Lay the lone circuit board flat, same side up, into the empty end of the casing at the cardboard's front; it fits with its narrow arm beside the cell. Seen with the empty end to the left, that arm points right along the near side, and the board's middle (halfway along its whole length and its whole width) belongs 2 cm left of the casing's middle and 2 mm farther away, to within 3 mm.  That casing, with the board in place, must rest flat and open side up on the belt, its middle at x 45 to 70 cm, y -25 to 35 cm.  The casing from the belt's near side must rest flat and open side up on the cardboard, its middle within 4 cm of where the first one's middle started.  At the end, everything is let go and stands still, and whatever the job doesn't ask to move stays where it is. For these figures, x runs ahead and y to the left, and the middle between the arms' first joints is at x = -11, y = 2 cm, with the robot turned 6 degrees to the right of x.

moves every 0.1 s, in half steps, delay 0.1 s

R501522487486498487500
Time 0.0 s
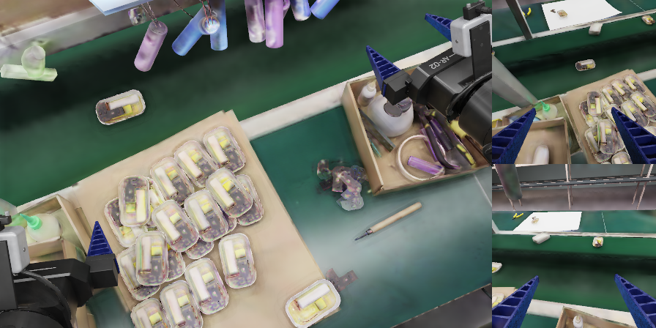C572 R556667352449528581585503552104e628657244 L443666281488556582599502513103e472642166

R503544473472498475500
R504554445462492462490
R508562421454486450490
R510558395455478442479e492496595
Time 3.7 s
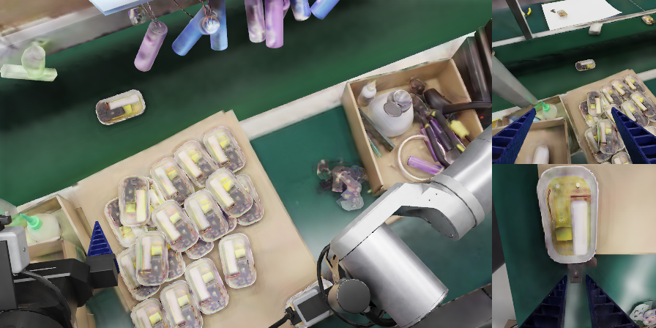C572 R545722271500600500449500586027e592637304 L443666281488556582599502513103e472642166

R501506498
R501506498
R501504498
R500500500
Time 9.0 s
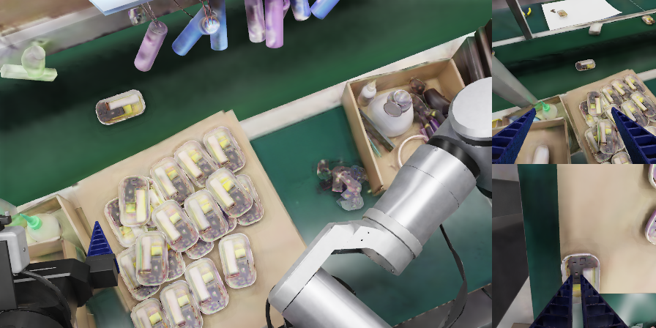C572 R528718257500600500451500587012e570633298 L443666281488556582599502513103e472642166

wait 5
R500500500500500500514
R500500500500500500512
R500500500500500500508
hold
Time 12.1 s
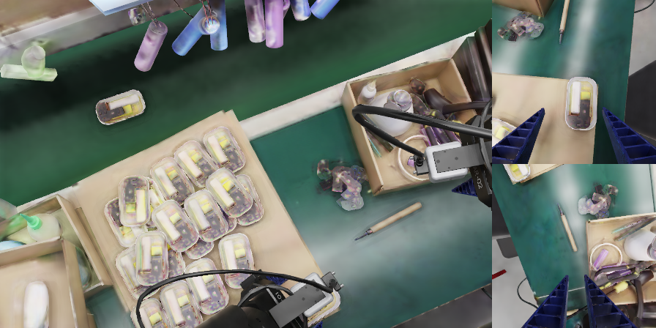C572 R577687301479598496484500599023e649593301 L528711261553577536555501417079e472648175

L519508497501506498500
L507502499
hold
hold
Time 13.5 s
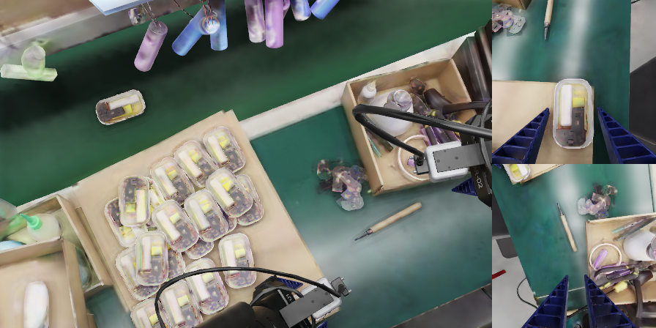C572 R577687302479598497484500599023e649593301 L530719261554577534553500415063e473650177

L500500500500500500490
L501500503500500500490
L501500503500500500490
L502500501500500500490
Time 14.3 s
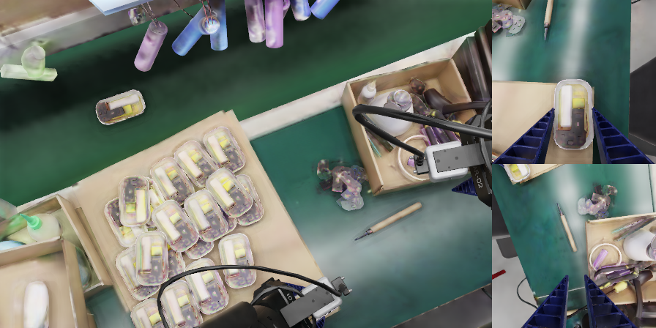C572 R577687302479598497484500599023e649593301 L530719261554577534553500415051e471650178

L500500500500500500505
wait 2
L499470502
L498442504
L483416534504492500500
L467406556504482502500
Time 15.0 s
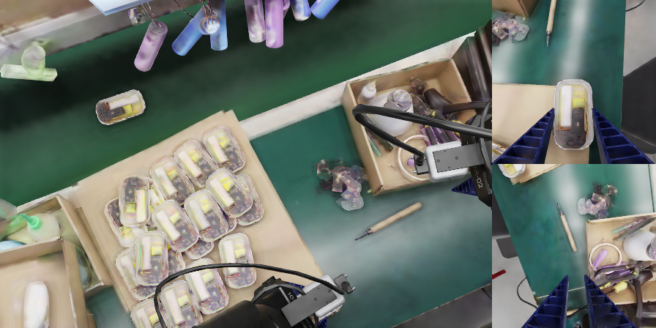C572 R577687302479598497484500599023e649593301 L529710263554577534555499417051e471651180

L449434589504468502500
L436468614504458500500
L427492619502454501500
L426498618500454500500
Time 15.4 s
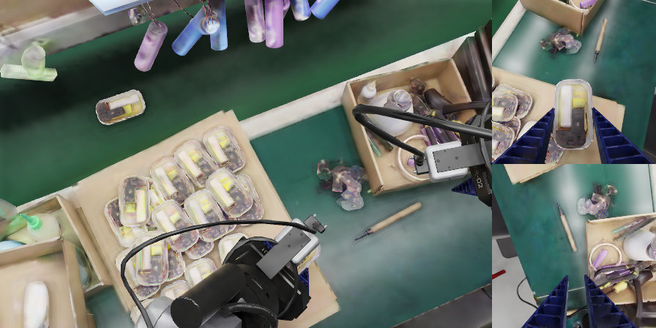C572 R577687302479598497484500599023e649593301 L517701283541577549576500435051e473655189

L427498619500454500500
L426498618502452501500
L428498617502454501500
L429500615500454500500
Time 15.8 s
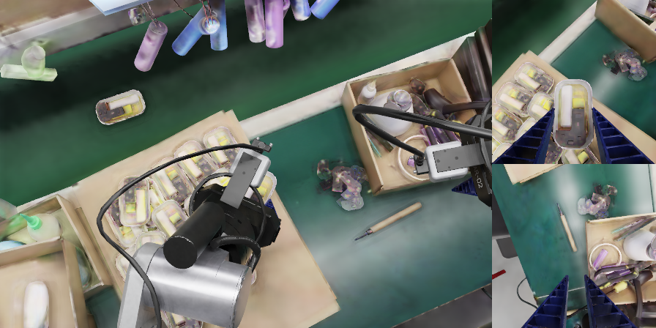C572 R577687302479598497484500599023e649593301 L502701308522577560594500465051e479660205

L428498617500454500500
L429498615500454500500e497488603
L430508614500456500500e486476603
L430520614499462502500
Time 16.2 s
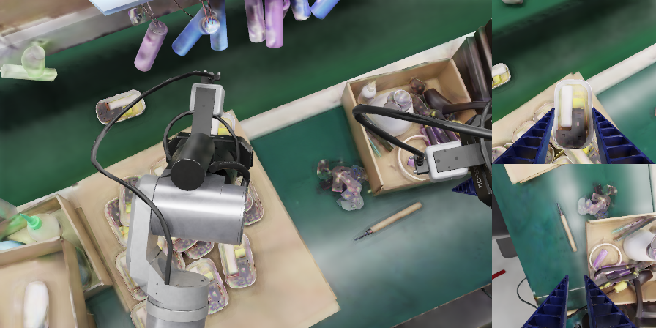C572 R577687302479598497484500599023e649593301 L487702332501576565600500499051e482659224

L439544602499470502500
L443558593500478500500
L456566568498486499500e483458571
L463560552497492501500e478456562
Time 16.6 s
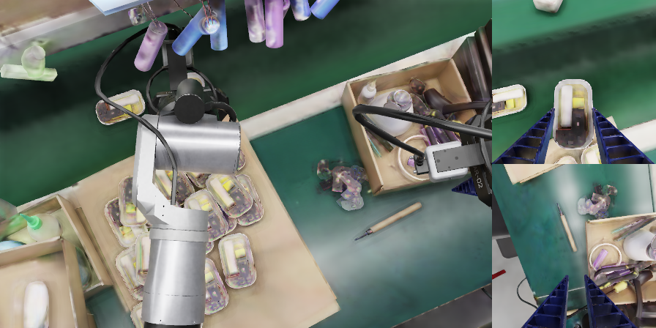C572 R577687302479598497484500599023e649593301 L477712351490576564599499516051e483653241

L471546531
L482532523497496501500
L493514512
L497502503e493494506
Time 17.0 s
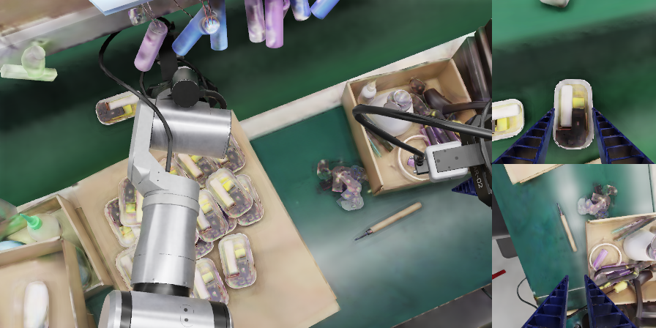C572 R577687302479598497484500599023e649593301 L473719356488577563598500518051e481648249

hold
hold
L502496505
L500496504
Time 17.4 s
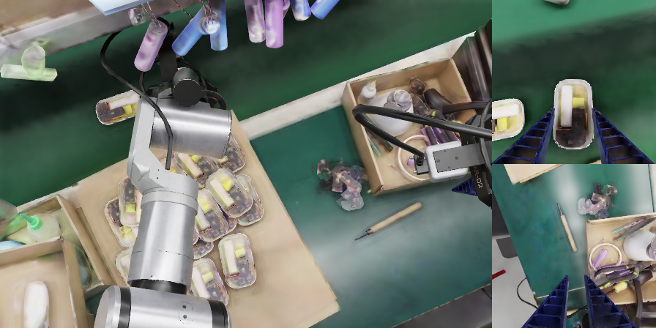C572 R577687302479598497484500599023e649593301 L473719356488577563598501518051e481647250

hold
hold
hold
L500504500
L500510500
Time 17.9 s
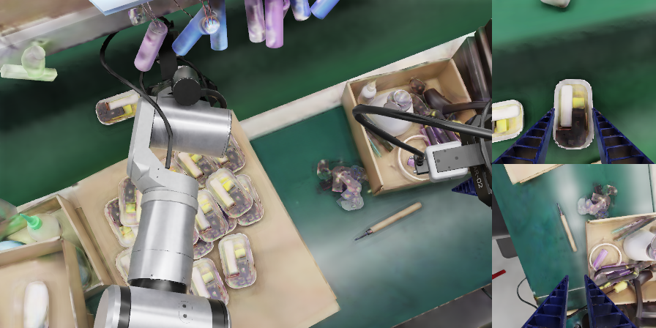C572 R577687302479598497484500599023e649593301 L473719356488577563598500518051e481647250

L500508500
L501506498
L502506501e486492503
L503508499e483492504
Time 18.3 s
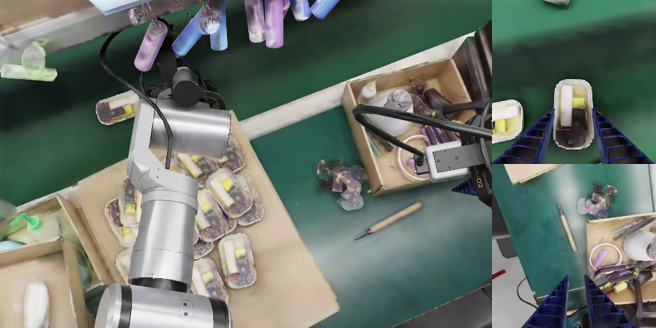C572 R577687302479598497484500599023e649593301 L473720356488577563598499519051e480646250

L496506498
L500506500
L500506500
L500506500
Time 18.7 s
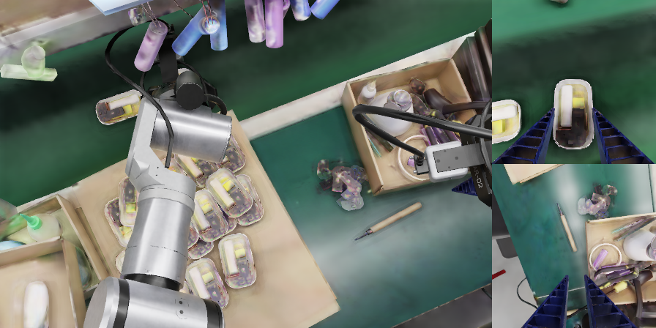C572 R577687302479598497484500599023e649593301 L472721356488577563598500518051e479645251

L500500500
L500500500
hold
hold
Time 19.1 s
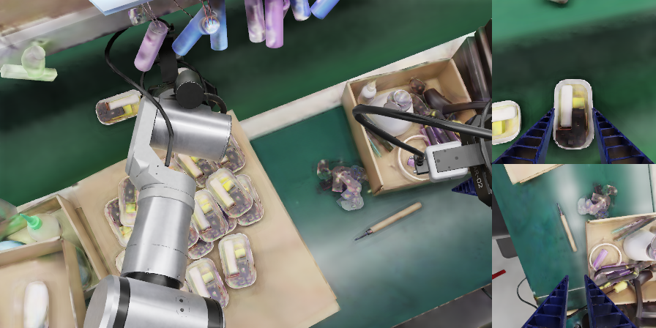C572 R577687302479598497484500599023e649593301 L472721356488577563598500518051e479645251

L500500500500500500515
L500500500500500500515
L500500500500500500511
hold
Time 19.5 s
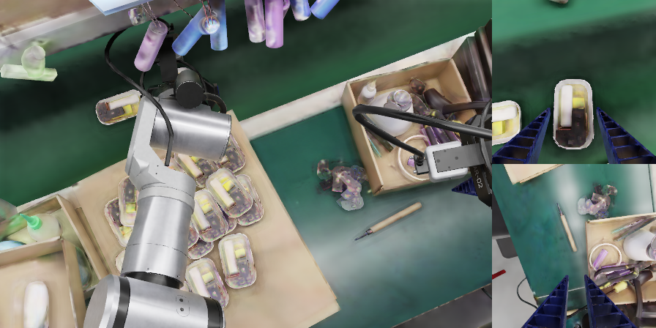C572 R577687302479598497484500599023e649593301 L472721356488577563598500518065e479645251

hold
hold
L501476498
L502454494
L470450485503494499515
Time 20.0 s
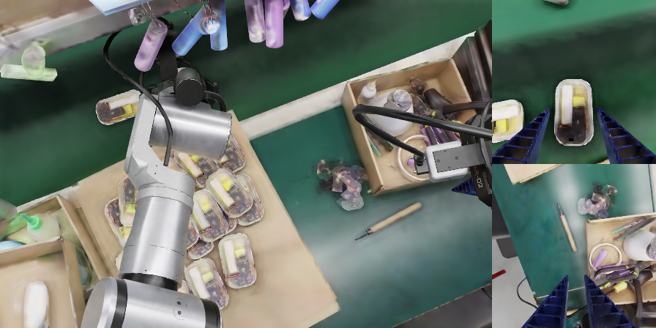C572 R577687302479598497484500599023e649593301 L472717356488577562598501518065e477645249

L437462475503488499515
L414486468500486500524
L415502470501486498517
L423508471500486500517
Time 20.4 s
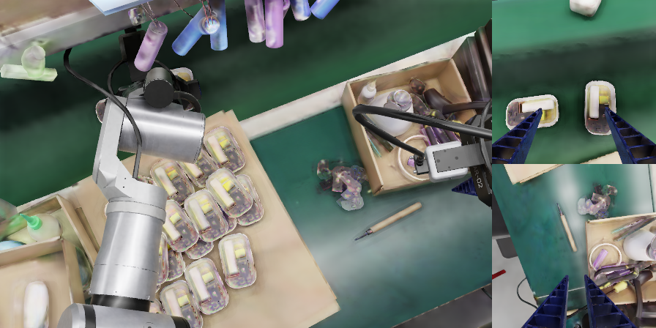C572 R577687302479598497484500599023e649593301 L457712350483576562596500527094e470646244

L435508474500488500509
L455506483500492500505
L464506487
L483504493
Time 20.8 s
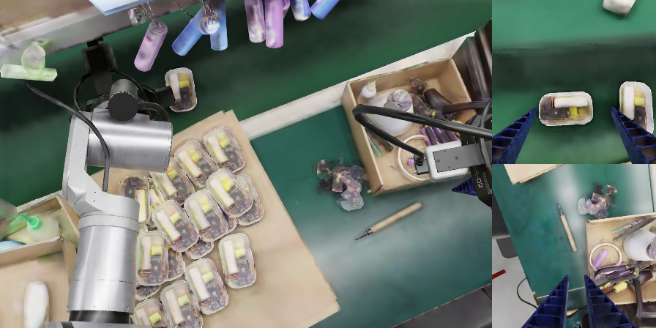C572 R577687302479598497484500599023e649593301 L448713347479576561595500532102e467646242

L492504494
hold
hold
hold
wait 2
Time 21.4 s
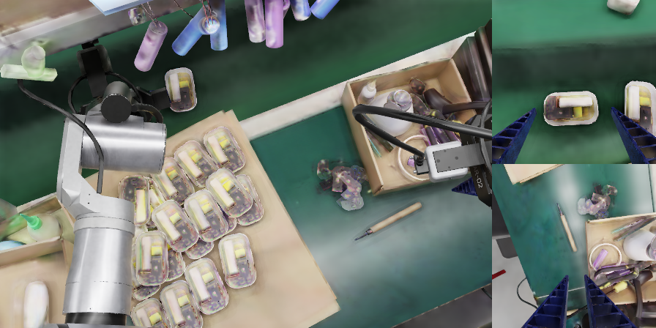C572 R577687302479598497484500599023e649593301 L447714347479577561595500532102e467646242

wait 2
L496512505500496500500
L492526508500494500500
L493530506
L493528501500496500500
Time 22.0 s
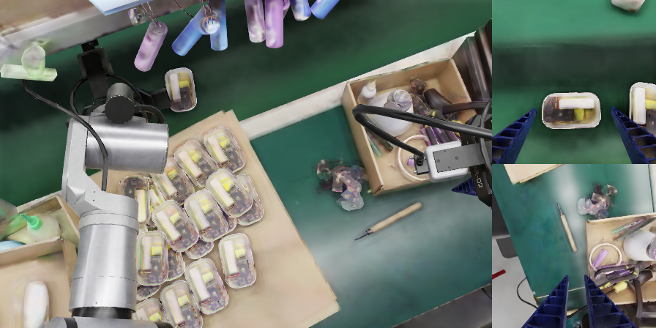C572 R577687302479598497484500599023e649593301 L446718347478576560594500535102e468646243

L496522500
L499516502
L499506502500500500495
L502502501499500502495
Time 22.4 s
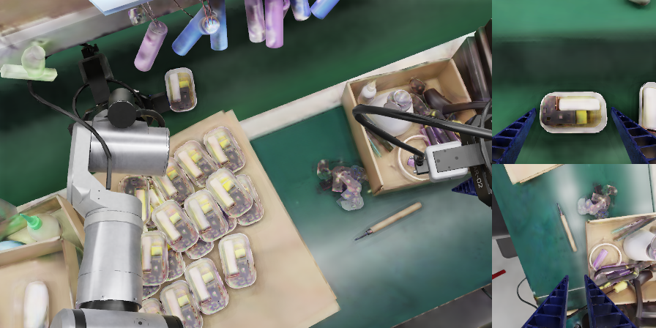C572 R577687302479598497484500599023e649593301 L445721347477576560593499537101e470646245

L500500500499500502490
L502500501500502500490
L499498502500502500490
L499498502500500500490
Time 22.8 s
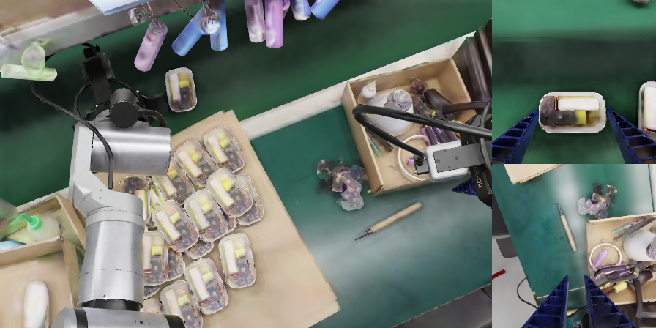C572 R577687302479598497484500599023e649593301 L445721348477576560593500536088e470646245

L500500500500500500490
L500500500500500500490
L500500500500500500495
L500500500500500500495
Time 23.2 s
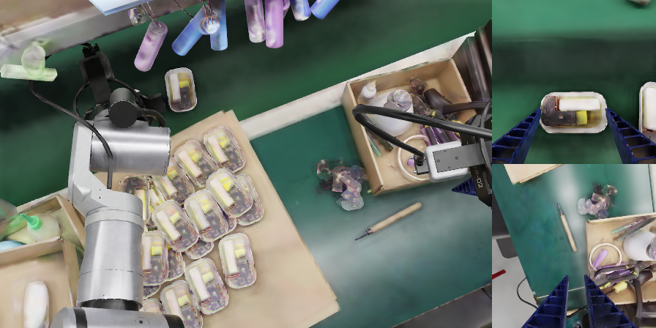C572 R577687302479598497484500599023e649593301 L445721348477576560593500536087e470645245

L500500500500500500495
L500500500500500500505
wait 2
L503470499
L503440497
L519406486502508501500
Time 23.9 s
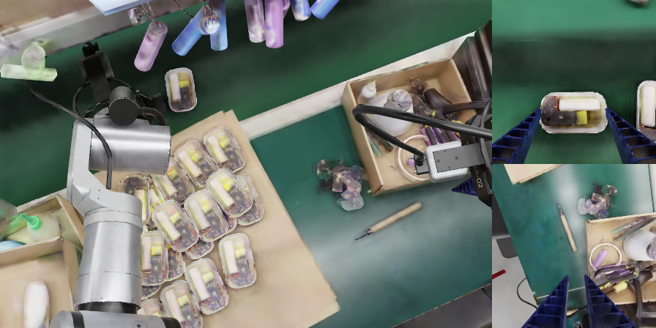C572 R577687302479598497484500599023e649593301 L445716347476577559593501536087e467646241

L538394468503514499500
L567426440503528499500
L590464417503540499500
L602496400500544500500
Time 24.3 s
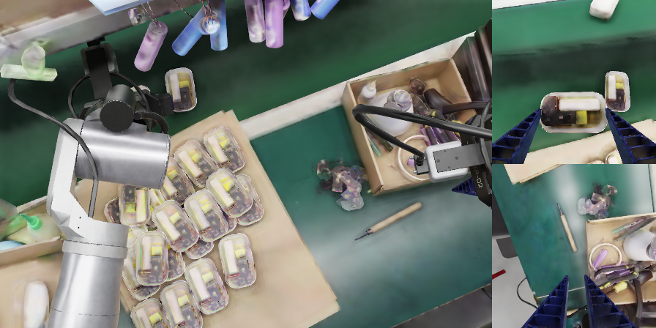C572 R577687302479598497484500599023e649593301 L458701335488577563598500518087e461648228

L603498401502544501500
L604500399500542500500e492508407
L603498401500542500500e493502414
L603498401501544498500
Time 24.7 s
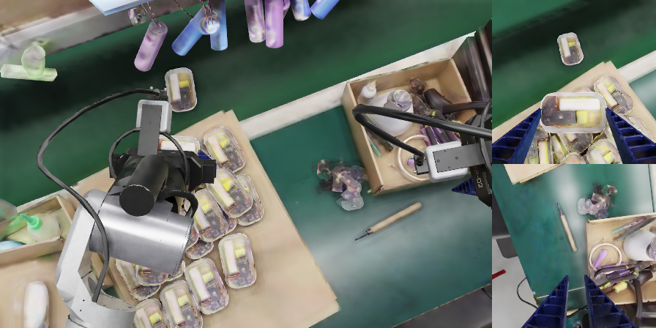C572 R577687302479598497484500599023e649593301 L478701315507576564599501487087e457649209

L602500398501544498500
L600500397498542499500
L604498399498544499500
L603504401501542498500
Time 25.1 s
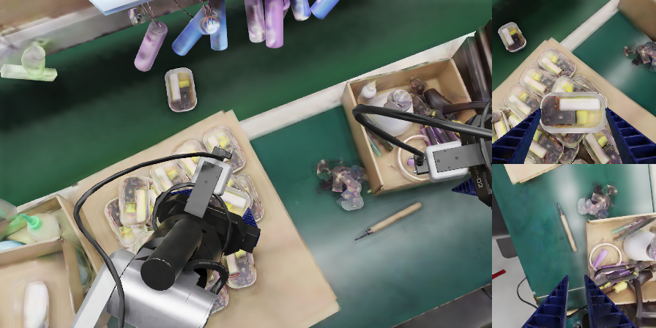C572 R577687302479598497484500599023e649593301 L499701294527577558590501457087e455646195

L602512400501540498500e512492446
L594534403498530499500e528504445
L587548413499522497500
L573556427499514497500
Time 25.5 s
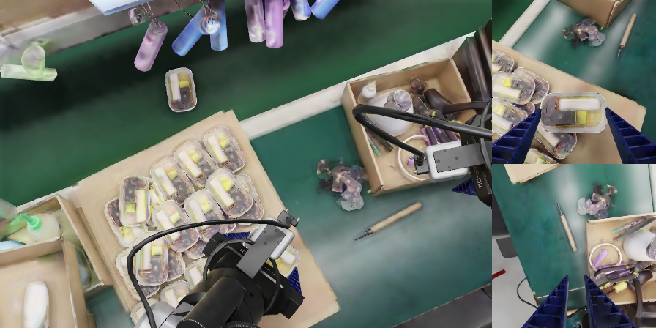C572 R577687302479598497484500599023e649593301 L518707276540576551578501437087e458645186

L553556442498508499500
L536542461
L526530474
L512516488
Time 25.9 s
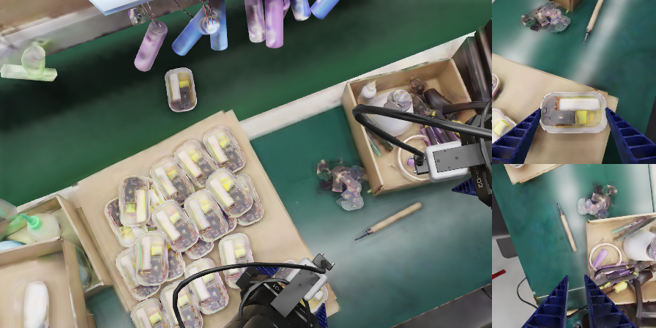C572 R577687302479598497484500599023e649593301 L526716267542576549575501434087e463646180

L505506493
hold
hold
L500504500
L500508500
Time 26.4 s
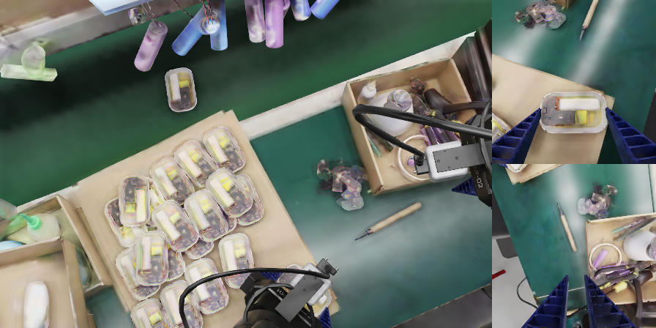C572 R577687302479598497484500599023e649593301 L526717267542576549575501434087e465647179

L500508500
L500506500
L502508501
L502508501
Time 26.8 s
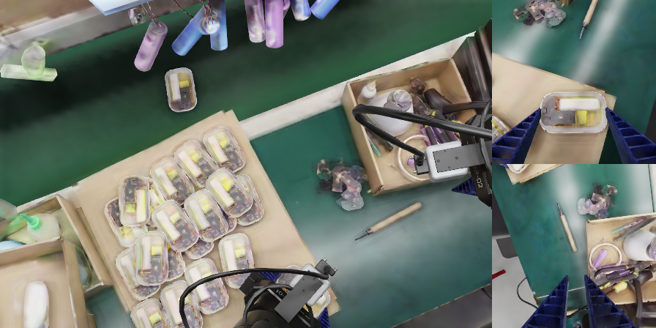C572 R577687302479598497484500599023e649593301 L526719266542577549575500434087e465647179

L500506500
L500504500
L500500500
hold
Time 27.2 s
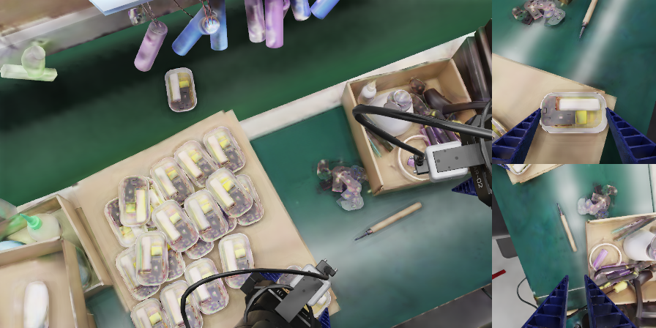C572 R577687302479598497484500599023e649593301 L527719267542576549575501434087e465647179

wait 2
L500500500500500500517
L500500500500500500517
L500500500500500500512
hold
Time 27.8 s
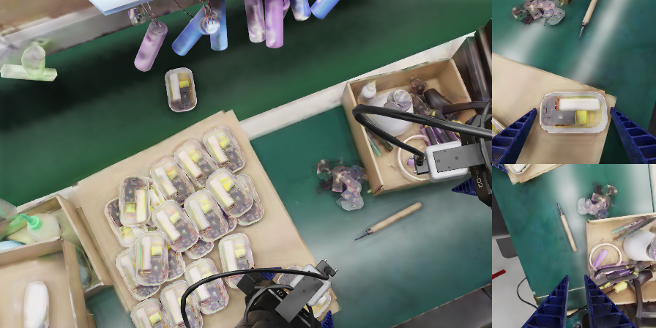C572 R577687302479598497484500599023e649593301 L527719267542576549575501434102e465647179

hold
hold
L500478500
L498456499
L487434499
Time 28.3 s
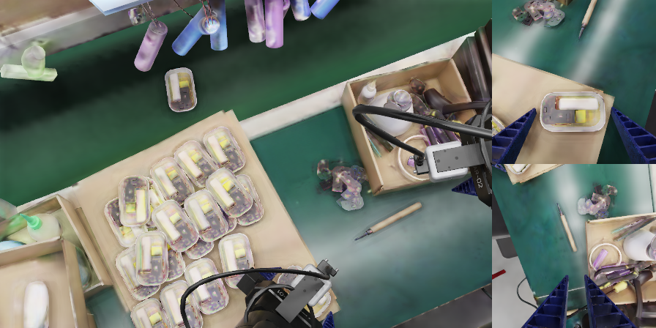C572 R577687302479598497484500599023e649593301 L526715266542577549575501434102e463646179

L476426494
L470434494
L468446493
L475464493
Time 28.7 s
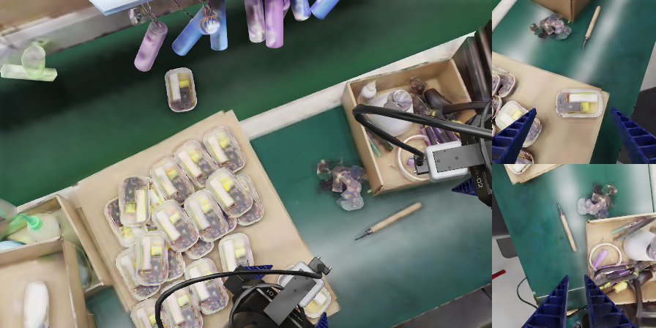C572 R577687302479598497484500599023e649593301 L521702265542577549575500434102e458640178

L482474497
L493486497
L498494499
hold
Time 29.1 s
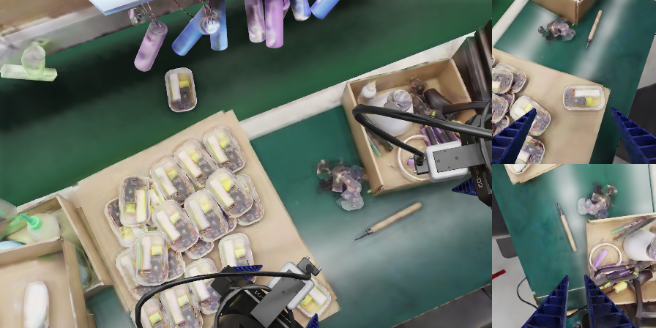C572 R577687302479598497484500599023e649593301 L518699265542576549575501434102e454637177

hold
hold
hold
hold
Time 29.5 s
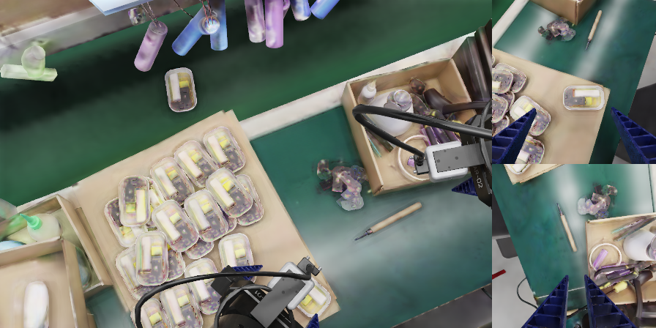C572 R577687302479598497484500599023e649593301 L518699265542576549575501434102e454637177

hold
hold
hold
hold
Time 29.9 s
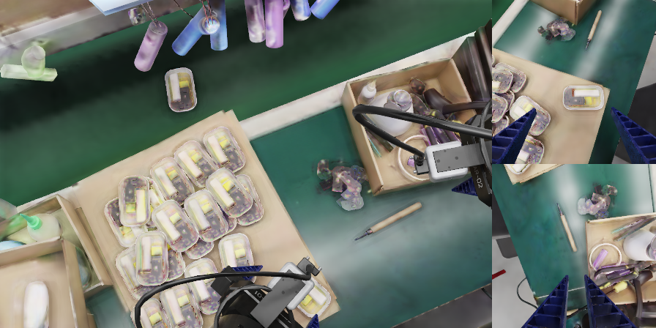C572 R577687302479598497484500599023e649593301 L518699265542576549575501434102e454637177

hold
hold
hold
hold
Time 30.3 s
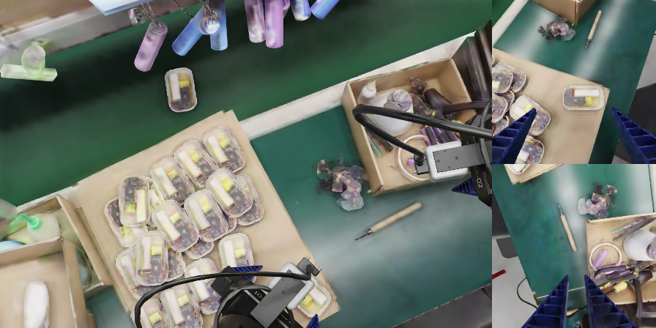C572 R577687302479598497484500599023e649593301 L518699265542576549575501434102e454637177

done
